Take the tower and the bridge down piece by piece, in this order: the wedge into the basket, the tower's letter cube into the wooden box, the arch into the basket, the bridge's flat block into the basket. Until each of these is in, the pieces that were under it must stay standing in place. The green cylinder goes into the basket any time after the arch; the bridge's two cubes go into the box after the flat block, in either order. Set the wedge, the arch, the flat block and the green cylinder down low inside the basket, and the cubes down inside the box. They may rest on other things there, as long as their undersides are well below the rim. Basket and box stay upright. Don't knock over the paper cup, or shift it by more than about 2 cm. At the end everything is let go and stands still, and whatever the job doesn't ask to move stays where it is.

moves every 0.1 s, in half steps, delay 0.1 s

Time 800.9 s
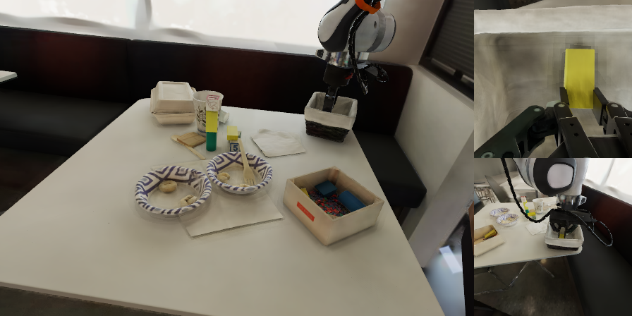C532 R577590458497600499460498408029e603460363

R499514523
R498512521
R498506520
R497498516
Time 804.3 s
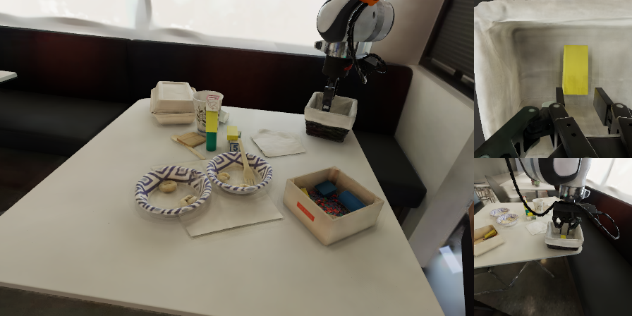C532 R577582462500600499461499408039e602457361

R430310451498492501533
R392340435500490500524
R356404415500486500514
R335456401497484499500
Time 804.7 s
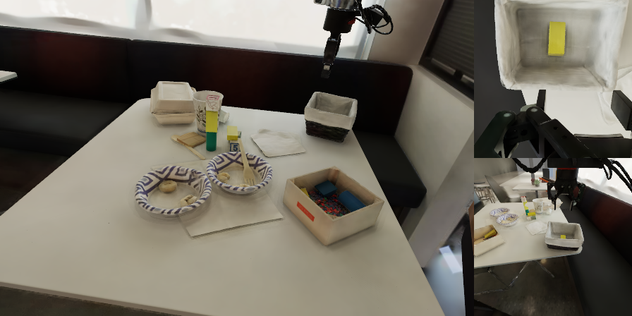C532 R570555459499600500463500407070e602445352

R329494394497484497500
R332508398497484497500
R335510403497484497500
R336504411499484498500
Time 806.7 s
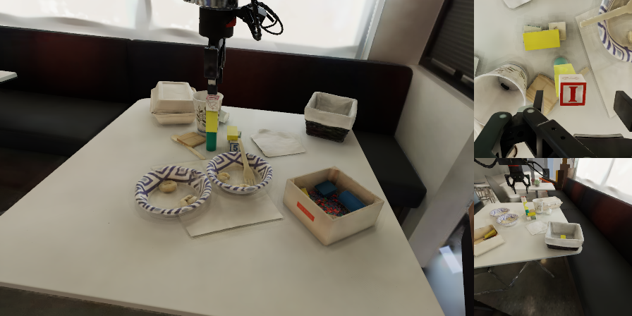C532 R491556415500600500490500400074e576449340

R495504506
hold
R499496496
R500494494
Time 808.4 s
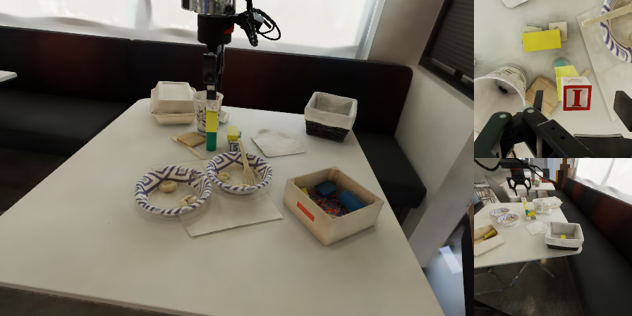C532 R490559415501600498490498400074e575452342

R490516503
R491510505
R489508505
R491508505
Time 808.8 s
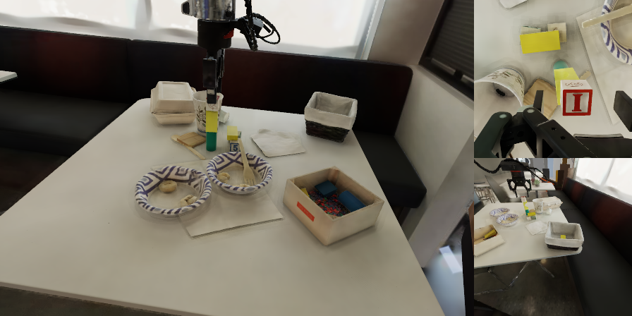C532 R490562415501600498490498400074e574453342

R493508504503498503460
R496508501503498501460
R498506501500498500460
R498502501500498500460
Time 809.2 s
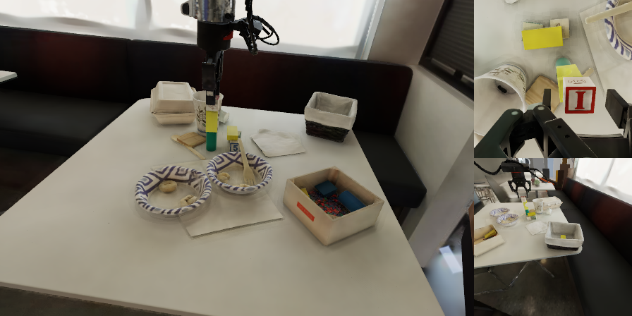C532 R490563415500600499490499400055e574453343

R498500501500498500460
R499498503500498500461
R501478502500498500470
R501458502500498500471
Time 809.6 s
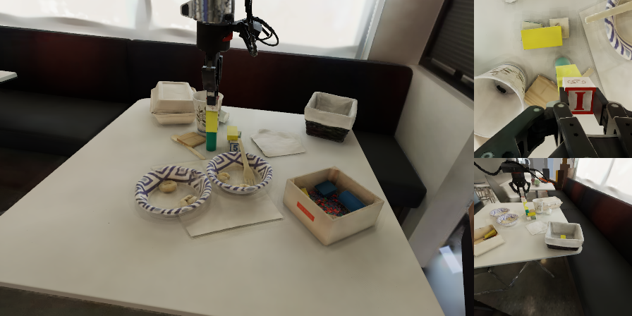C532 R489563415500600499491499400030e574453342

R504442499500500500471
R508430493
R535442466497512497490
R561458439497522497490
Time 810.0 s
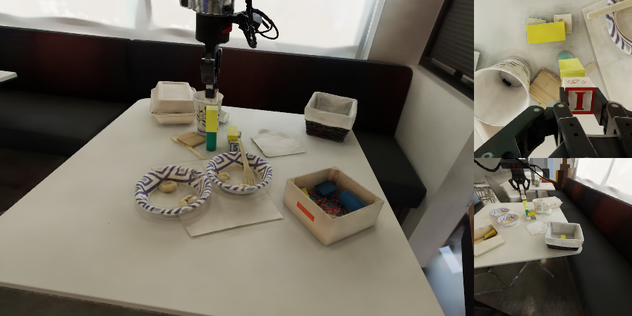C532 R488558416498600501491501400030e575451341

R602476397495540497490
R632484366495552497490
R656486342496562499490
R669482330498566501490
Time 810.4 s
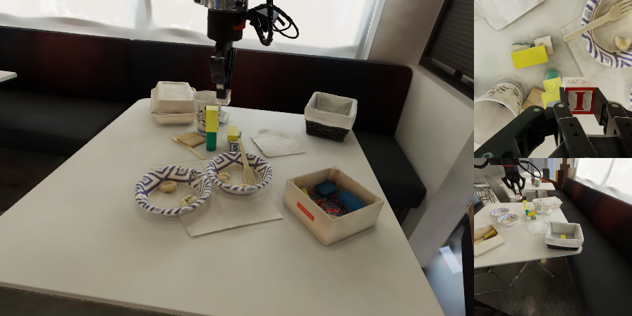C532 R496556409500600500478500402030e579443337

R675478324499568503490
R677476321499568503490
R675476324499570504490
R672476327499570504490
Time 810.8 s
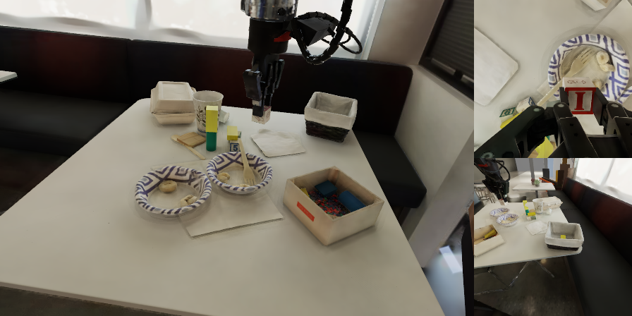C532 R519556385502600500447501415030e594427320

R667496330502570506490
R662516334502568506490
R639564356502562508490
R619606377502554508490
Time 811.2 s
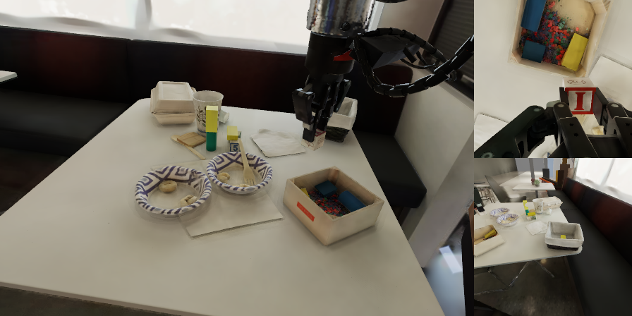C532 R542559363501600500423501436030e608419305

R580628414502540506490
R550638445499528504490
R522622476499516503490
R505610496498510501490
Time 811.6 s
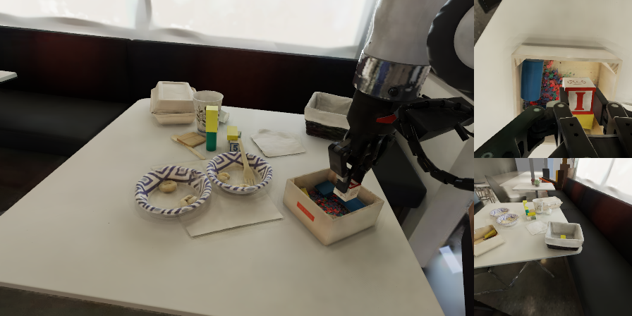C532 R554576349498600502413499451030e608419305

R501586504497508497490
R502566508496508495490
R499538511497506497490
R493518513
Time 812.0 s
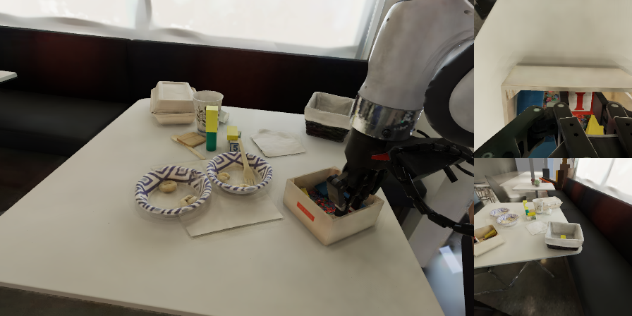C532 R556588347499600500412499452030e597424316

R493506511
R493500511
R495498510
R497498509
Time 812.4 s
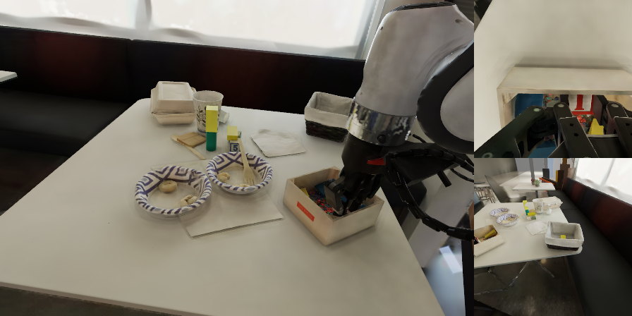C532 R556590348499600500412499452030e595425318

R496498508
R499500504
hold
R504502501
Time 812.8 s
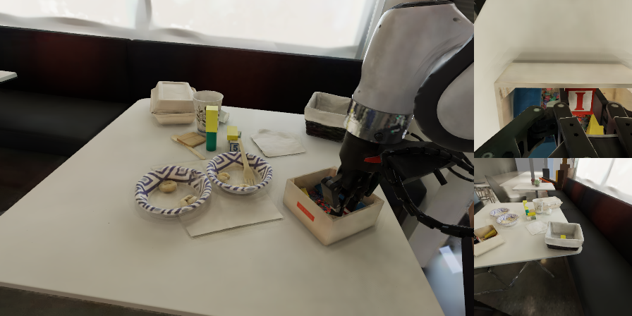C532 R555590349498600500411499454030e595425318

R504500501
hold
hold
hold
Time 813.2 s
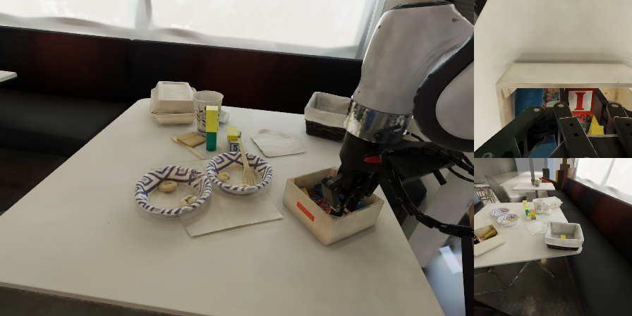C532 R555590349499600500411499454030e595426318

hold
hold
hold
R499498498500500500514
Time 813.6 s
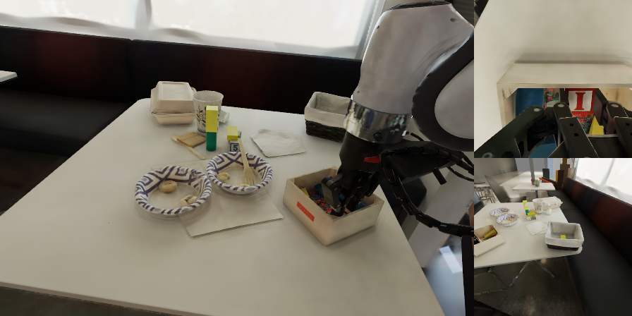C532 R555590349499600500411499454030e595426318

R499498498500500500509
R501480497499500498509
R505464494
R492408507499502498500
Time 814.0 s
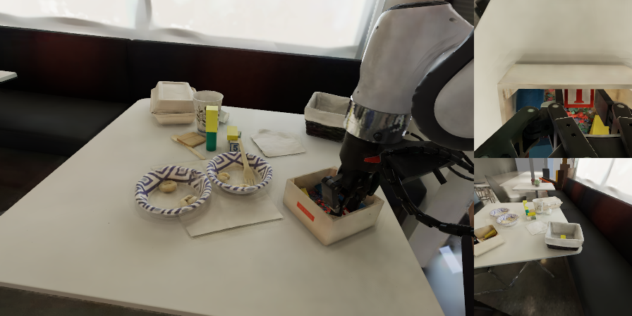C532 R556590349500600499411500454038e596425317

R479358521500506500500
R443322558503512503535
R412306588504514507535
R386346611504518507531
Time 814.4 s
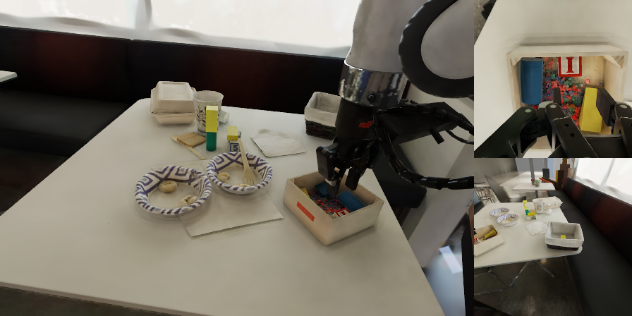C532 R553578352503600499410502457042e604421309

R369398623500524506522
R358458628497528503512
R349502635494528502500
R343530641492528500500
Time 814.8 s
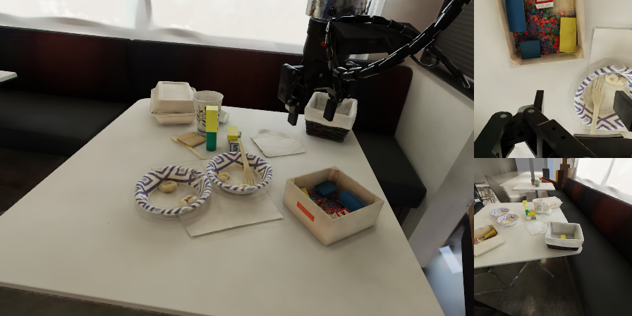C532 R534553372499600504405500468074e607420306

R339540647491528499500
R338542651493528498500
R335538654495528497500
R337534649495528497500
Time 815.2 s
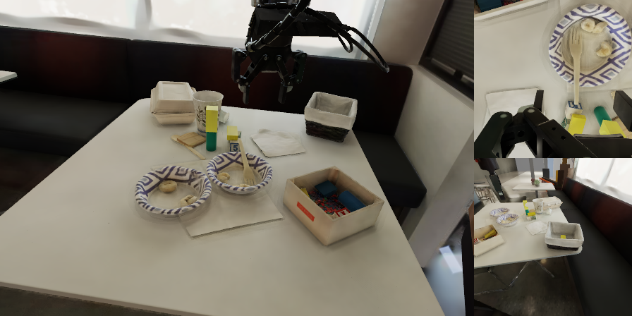C532 R517553390499600502402499480074e594427321

R341532642497526499500
R361540617498520501500
R381552594501516502500
R418568553498510501500
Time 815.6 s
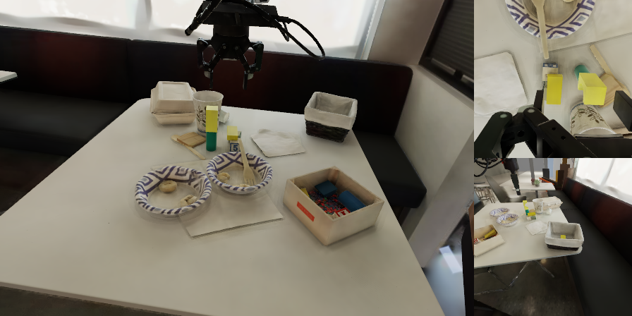C532 R496554412499600502400499494074e579443336

R448578522496504499500
R467564502
R475544495
R479526492
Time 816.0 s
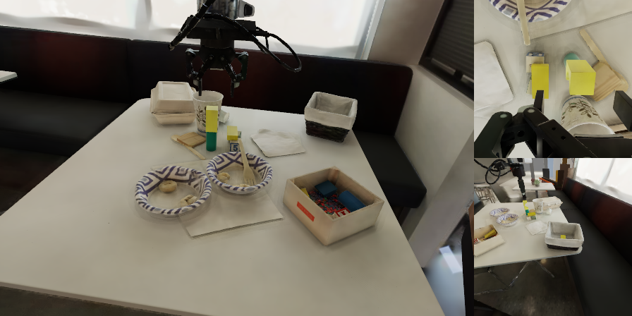C532 R491561418500600501400500497074e573452341

R481516491
R482514489
R482516489
R484518488
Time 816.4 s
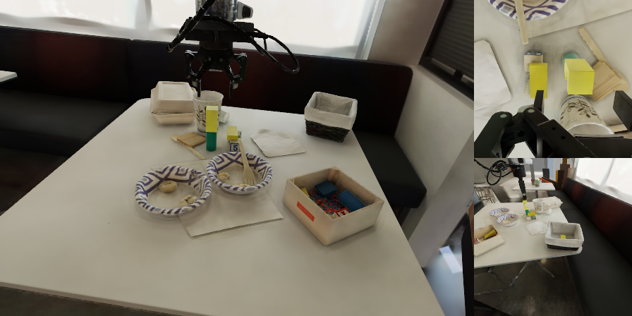C532 R490562418500600501400500497074e572454341

R487516492
R492510496
R498504501
R501498504
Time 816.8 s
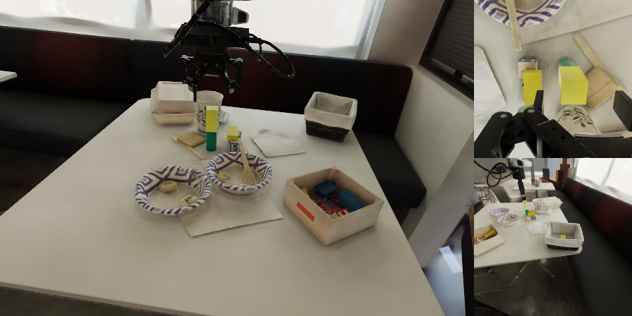C532 R488565417500600500400500497074e571455341

R501496504
R501496502
hold
hold
